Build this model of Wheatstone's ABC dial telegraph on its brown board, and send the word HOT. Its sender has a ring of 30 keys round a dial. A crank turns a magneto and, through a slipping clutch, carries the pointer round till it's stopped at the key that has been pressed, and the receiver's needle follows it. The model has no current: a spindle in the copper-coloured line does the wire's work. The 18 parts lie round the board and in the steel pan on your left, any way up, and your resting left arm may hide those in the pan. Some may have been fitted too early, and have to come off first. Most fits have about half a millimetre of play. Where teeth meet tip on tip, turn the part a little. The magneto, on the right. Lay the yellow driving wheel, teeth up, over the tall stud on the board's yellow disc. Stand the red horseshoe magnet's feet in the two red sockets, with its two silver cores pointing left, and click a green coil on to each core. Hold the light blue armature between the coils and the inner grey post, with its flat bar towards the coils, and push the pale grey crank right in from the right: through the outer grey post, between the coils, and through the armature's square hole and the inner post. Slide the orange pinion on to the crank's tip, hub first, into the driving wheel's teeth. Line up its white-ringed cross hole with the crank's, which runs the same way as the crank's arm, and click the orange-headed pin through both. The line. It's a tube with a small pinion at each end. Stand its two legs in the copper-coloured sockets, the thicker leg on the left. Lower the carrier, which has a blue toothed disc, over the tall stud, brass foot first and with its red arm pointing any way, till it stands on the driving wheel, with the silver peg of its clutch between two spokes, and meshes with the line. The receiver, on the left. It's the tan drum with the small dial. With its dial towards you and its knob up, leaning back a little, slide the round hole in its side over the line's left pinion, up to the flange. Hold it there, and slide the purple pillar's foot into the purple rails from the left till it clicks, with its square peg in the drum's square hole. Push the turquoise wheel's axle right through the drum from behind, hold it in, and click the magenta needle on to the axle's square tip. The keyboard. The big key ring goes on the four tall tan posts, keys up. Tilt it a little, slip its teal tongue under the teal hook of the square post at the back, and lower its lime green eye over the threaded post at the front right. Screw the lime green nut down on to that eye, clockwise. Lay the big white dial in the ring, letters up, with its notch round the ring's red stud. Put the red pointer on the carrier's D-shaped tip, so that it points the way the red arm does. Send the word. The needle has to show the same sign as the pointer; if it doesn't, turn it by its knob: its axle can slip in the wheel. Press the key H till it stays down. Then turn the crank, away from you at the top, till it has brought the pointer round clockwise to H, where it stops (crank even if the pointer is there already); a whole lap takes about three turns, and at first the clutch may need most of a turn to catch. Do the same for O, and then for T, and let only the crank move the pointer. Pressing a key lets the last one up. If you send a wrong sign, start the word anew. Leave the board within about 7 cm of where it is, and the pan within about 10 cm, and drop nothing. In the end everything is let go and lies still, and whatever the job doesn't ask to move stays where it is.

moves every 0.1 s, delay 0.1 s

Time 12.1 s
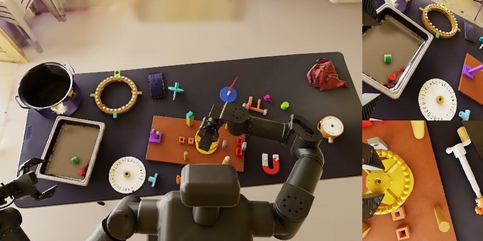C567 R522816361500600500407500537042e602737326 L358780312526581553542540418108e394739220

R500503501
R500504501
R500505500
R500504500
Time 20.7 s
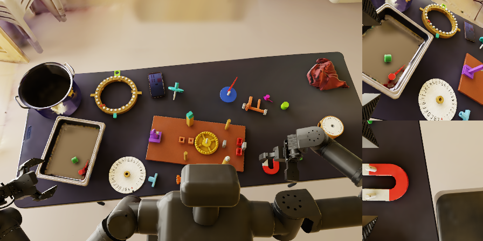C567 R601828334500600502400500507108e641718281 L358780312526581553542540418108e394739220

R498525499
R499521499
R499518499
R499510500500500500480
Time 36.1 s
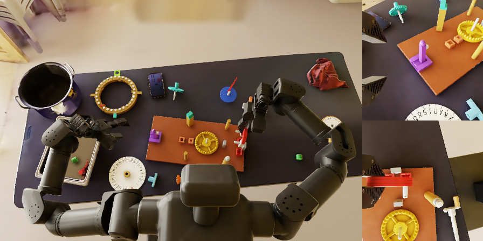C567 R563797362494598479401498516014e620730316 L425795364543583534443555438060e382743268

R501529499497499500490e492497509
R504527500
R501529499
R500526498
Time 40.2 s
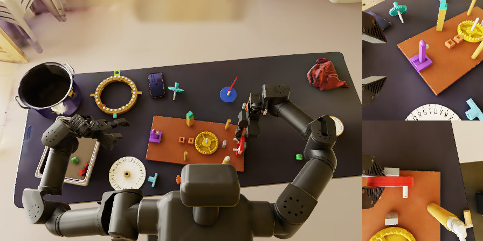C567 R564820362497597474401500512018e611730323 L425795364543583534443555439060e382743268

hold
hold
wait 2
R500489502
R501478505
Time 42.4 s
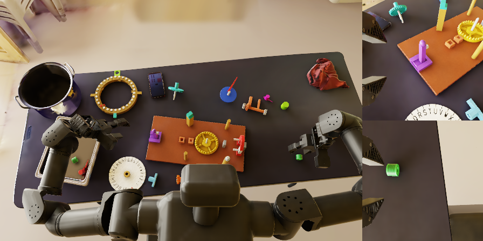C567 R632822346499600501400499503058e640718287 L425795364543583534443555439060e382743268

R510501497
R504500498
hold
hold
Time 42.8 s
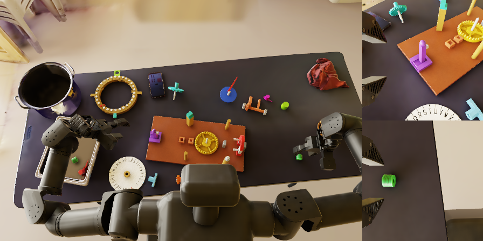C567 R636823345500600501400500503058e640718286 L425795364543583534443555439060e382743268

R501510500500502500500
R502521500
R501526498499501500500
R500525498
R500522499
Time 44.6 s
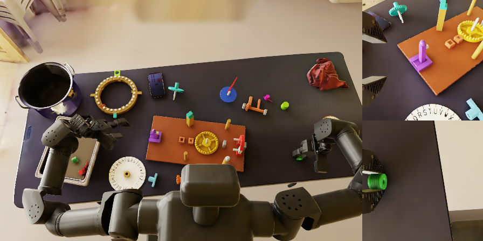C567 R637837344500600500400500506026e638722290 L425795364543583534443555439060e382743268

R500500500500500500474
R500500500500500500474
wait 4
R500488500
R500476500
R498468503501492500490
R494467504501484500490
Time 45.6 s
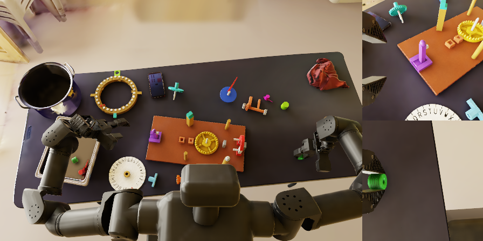C567 R637831344500600499400500503027e639720289 L425795364543583534443555439060e382743268

R485470507501477500490
R479473509501472500490
R471475510501471500490
R468476510501471500490
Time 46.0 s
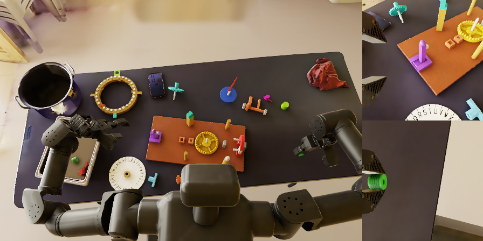C567 R631819345500600499405500469027e640717288 L425795364543583534443555439060e382743268

R462477511501470501490
R459477510500470500490
R452477512500470500490
R446477513501470500490
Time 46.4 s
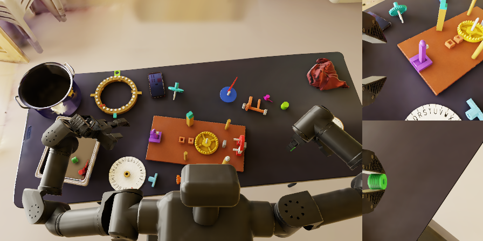C567 R616810349500600499426500433027e638715292 L425795364543583534443555439060e382743268

R442477514501472500490
R440478515500473500490
R439481517500477500490
R439484517501480500490
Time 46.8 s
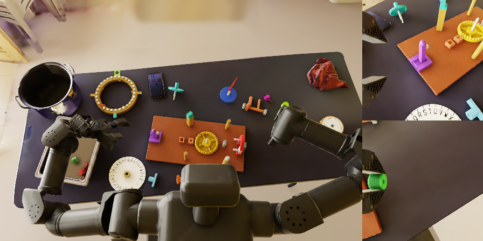C567 R592801355500600499457499410027e632712304 L425795364543583534443555439060e382743268

R437490516500483500490
R436495515500485500490
R438507516500488500490
R440518515500490500490
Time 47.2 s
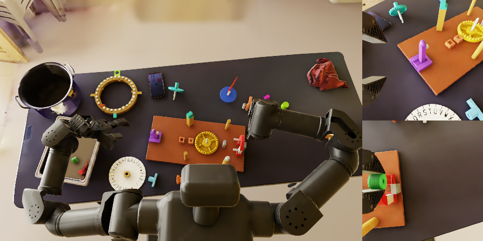C567 R566798361500600500479500402027e618710320 L425795364543583534443555439060e382743268

R458536508499493500490
R474547504499496500490
R491544499
R497535497e492511503
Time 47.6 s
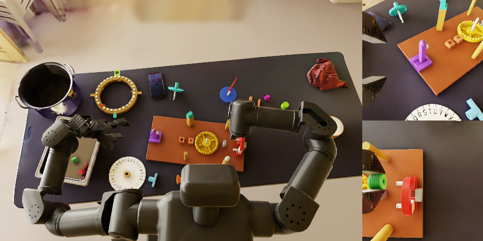C567 R551811365500600500488500401027e605716330 L425795364543583534443555439060e382743268

R500530498e495506502
R501529499
R501526498
R501524497
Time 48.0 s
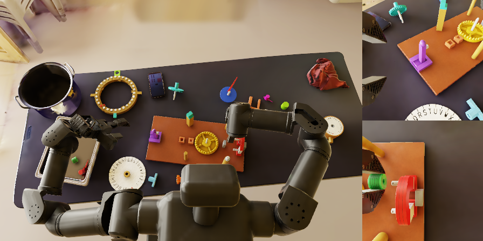C567 R550823365500600500488500401027e602721331 L425795364543583534443555439060e382743268

R500514498
R500505498e499498501
Re500496501
hold
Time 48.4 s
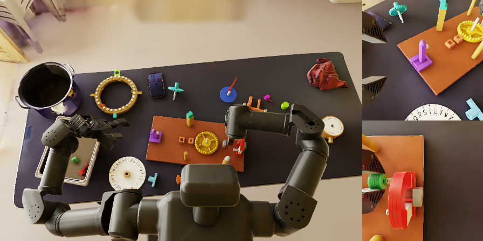C567 R550828364500600499487499401027e601723331 L425795364543583534443555439060e382743268

hold
hold
hold
hold
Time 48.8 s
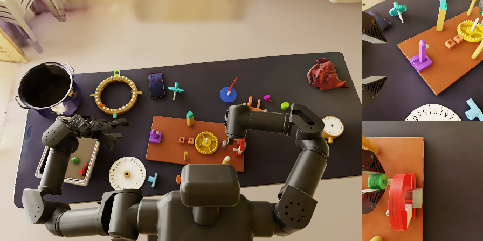C567 R550828364500600500488500401027e601723331 L425795364543583534443555439060e382743268

R501501499
R502501499
R503500499
R504500499
R505500500
R506499500
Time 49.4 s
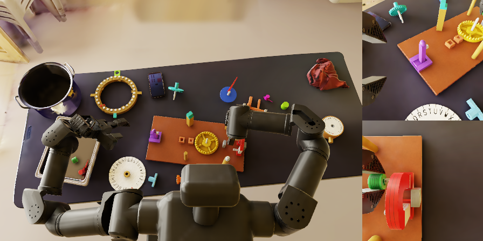C567 R551828364500600499488499401027e602722331 L425795364543583534443555439060e382743268

R508499499e506490499
R509499499e506489498
R513499499
R514501498
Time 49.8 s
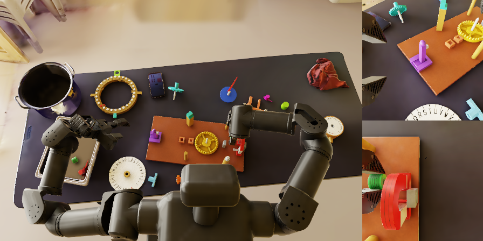C567 R553828364500600500488500401027e603720330 L425795364543583534443555439060e382743268

R511500499
R511500498
R510500499
R510501499
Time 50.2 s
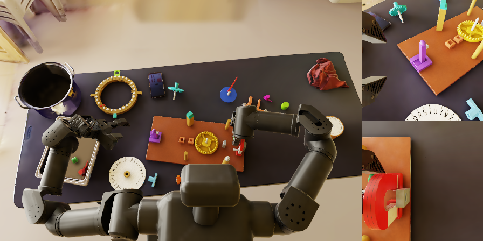C567 R557828363500600499488499401027e606719329 L425795364543583534443555439060e382743268

R506501500
R505501500
R505501500
R505501500
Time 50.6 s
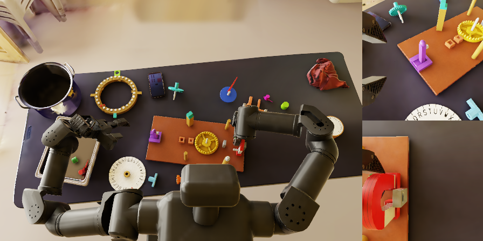C567 R558828363500600499488499401027e607718328 L425795364543583534443555439060e382743268

R505501500
R505501500e498497501
R505501500e498497502
R505501500
R505501500
R504501500
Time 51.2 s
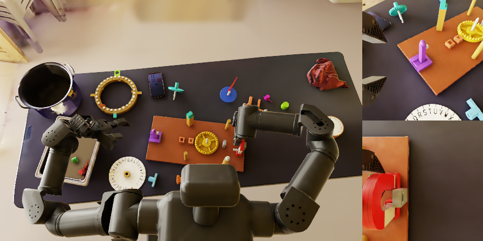C567 R558828363499600499488499401027e607718328 L425795364543583534443555439060e382743268

R502501500
R500500500500500500490
R500500500500500501514
R500500500500500501510
R500500500500500500509
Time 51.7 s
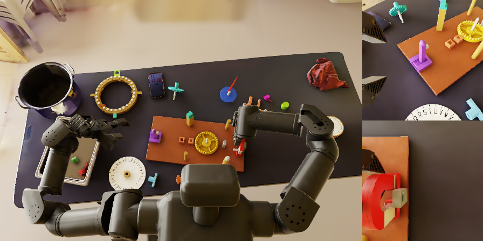C567 R558828363499600499488499401030e607718328 L425795364543583534443555439060e382743268

hold
hold
hold
hold
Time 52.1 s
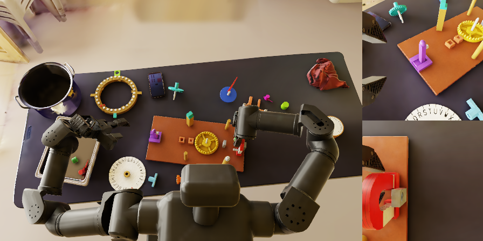C567 R558828363499600499488499401036e607718328 L425795364543583534443555439060e382743268

R493490501
R488480502
R485470503498499503500 L492495497497495499500
R486467501495500505500 L485491494493490499500
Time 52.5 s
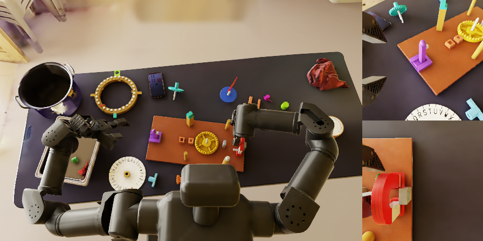C567 R555823362499600498488498401036e607715329 L425794364543583534444555437060e382743268

R497453495488503512524 L467495487489484498500
R506441487481505520524e532468476 L452501481486479497500
R528448489493515515518 L442509479485476498500
R540461486504523507507 L441511479486476498500
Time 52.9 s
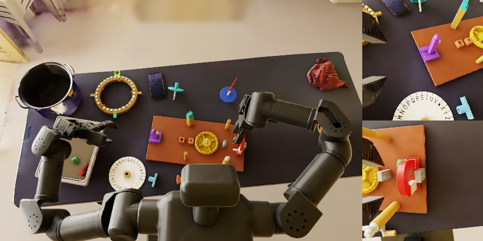C567 R555804358479596480485476404055e615706323 L410794357538588529464543417060e382745261

R538475482505526503500 L442514478487476498500
R534484488505528501500 L442516479488476498500
R532492490502528500500 L442519479488476499500e498492488
R531496492500528499500 L442520478488476500500e495488491
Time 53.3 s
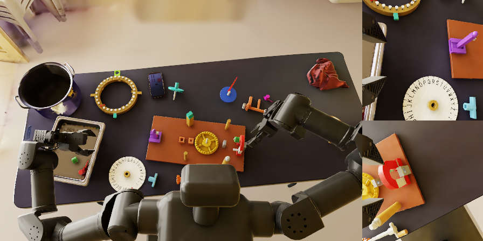C567 R570795352470595495450481415059e632705305 L386800348532592524497527404060e384747255

R532498495498529498500 L442523477488476500500
R533499496496529499500 L444526478488475500500
R535502498493527497500 L452526482489476501500
R536504499491525496500 L460525485491479501500
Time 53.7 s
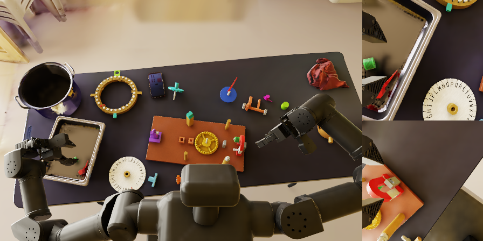C567 R583794350473596504420480443059e637707295 L363810339525595519532510406060e383744254

R528503501493517496500 L476520491494485500500e497493504
R521502501494510496500 L488516496496490500500e497494503
R509500500497504498500 L496509497497496501500
R503500501 L500503499
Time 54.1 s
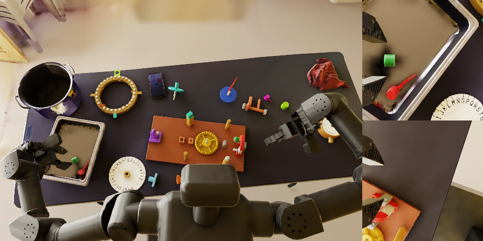C567 R593795350479598500409480464059e637707296 L354818335521597515550503414060e382742255

hold
hold
hold
L502510502
L504521503500500499500
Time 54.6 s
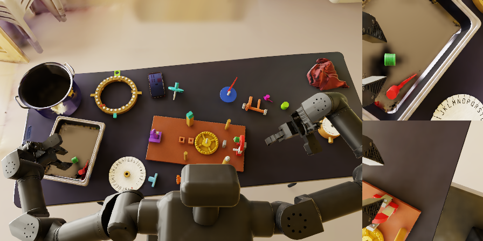C567 R593795351479598500409481464059e637707296 L354819335520597515551503414060e382742255

L506525503
L505523503
L505519503
L504516503
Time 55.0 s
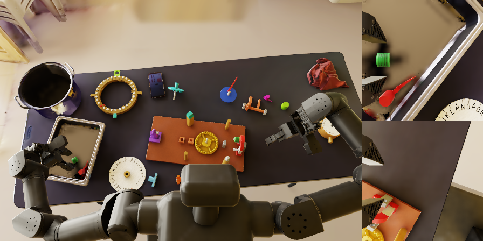C567 R593795351479598500409481464059e637707296 L356828337521597515551502414060e382744258

L502508502501500499478
L501502501501500499478
L500500501500499500483
L500500502500500500494
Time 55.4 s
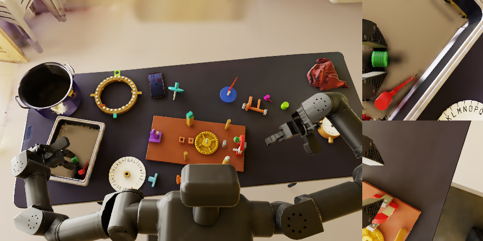C567 R593795351479598500409481464059e637707296 L357831337522596515551502414042e382745259

hold
hold
hold
hold
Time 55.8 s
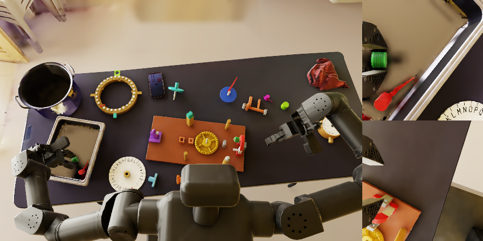C567 R593795351479598500409481464059e637707296 L357831337522596515551502414039e382745259

L500499500500500500461
L500499500500500500461
L500500500500500500472
L500500499500500500474
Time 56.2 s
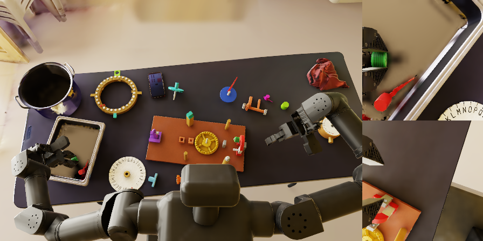C567 R593795351479598500409481464059e637707296 L357831337522596515551502414027e382745259

L500500499500500500474
L500500500500500500474
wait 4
L500488500
L500477500
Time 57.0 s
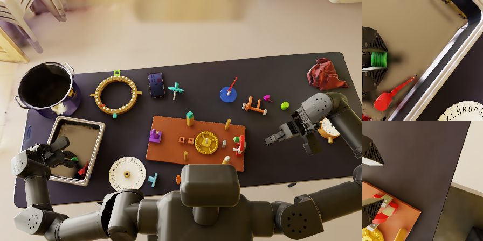C567 R593795351479598500409481464059e637707296 L357830337522596515551502414027e382744259

L510467500496504500490
L519463498491508501490
L538465500493512499490
L554472498495514496490
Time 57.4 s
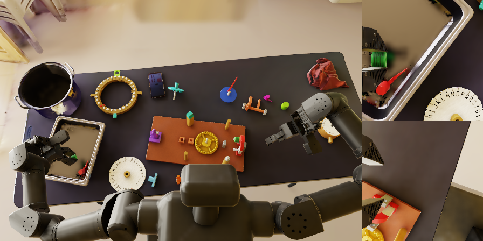C567 R593795351479598500409481464059e637707296 L363817337523597506544495410027e381740258

L562478497497513494490
L563481498499512493490e498493495
L564484497501512493490e497492495
L562485496501512494490
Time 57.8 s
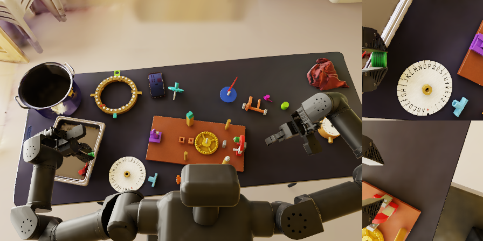C567 R593795351479598500409481464059e637707296 L388808337533595498527489404027e380738256

L564487496502511493490
L565488496503510493490
L566489497504510493490
L566490497504510494490e496491509
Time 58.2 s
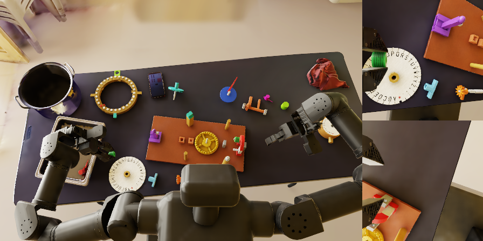C567 R593795351479598500409481464059e637707296 L415802336541591496512491401027e380737256

L565491497504510495490e495487514
L564494495504510495490
L565495495504509495490
L565495495504509495490
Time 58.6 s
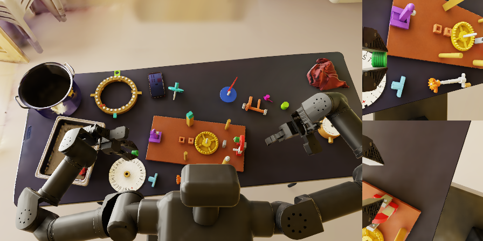C567 R593795351479598500409481464059e637707296 L442799337549587497499497400027e379731263

L565497495505509496490
L562500495505509497490
L557504493504510500490
L563507490503510500490
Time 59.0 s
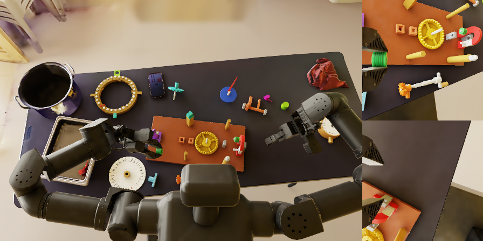C567 R593795351479598500409481464059e637707296 L469797338554584499488507401027e380706286

L566508491504510499490
L565509492504510500490
L564512493503510501490
L564515495504510503490
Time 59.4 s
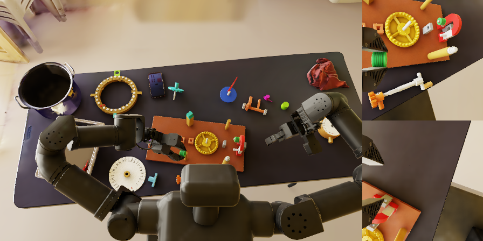C567 R593795351479598500409481464059e637707296 L496800337553585497475513404027e398696312

L562521496503509506490
L560525496502510508490
L552535498500510513490
L545544499499509517490
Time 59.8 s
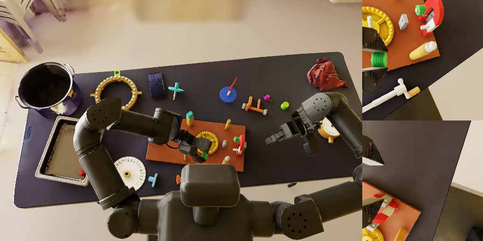C567 R593795351479598500409481464059e637707296 L520810336543590493460512409027e425698332

L530543499498507515490e564534514
L517539500497505512490e542539506
L507531500498501506490
L504523499
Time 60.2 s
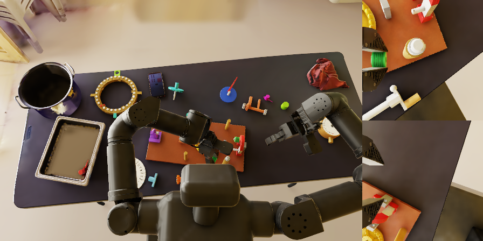C567 R593795351479598500409481464059e637707296 L530826336523596487451500413027e450709339

L500513500
L500505498e497511500
Le496508500
L501500497
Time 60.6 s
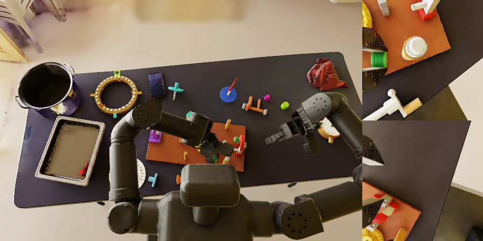C567 R593795351479598500409481464059e637707296 L531831336522597488451500413027e451714339

hold
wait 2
L499501499
L499502498
L499502499
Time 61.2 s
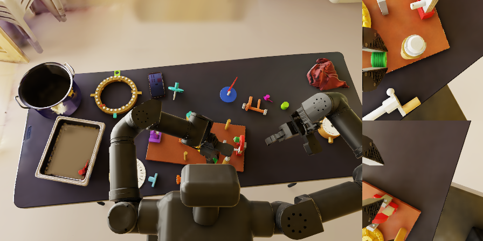C567 R593795351479598500409481464059e637707296 L531831336523597487451500413027e451715339

Le497507500
L499502501e495510500
L501503499
L501503499
